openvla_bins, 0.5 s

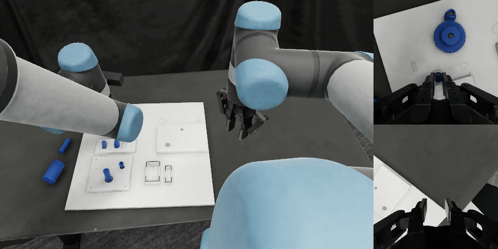R 121 9 738, -1 68 74, 67 55 -50, 30. L -221 5 907, 6 53 85, 98 14 -16, 12. Camera 726, 0 -68 -74

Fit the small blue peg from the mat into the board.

128 128 128 128 128 128 91 129 127 130 128 128 128 0
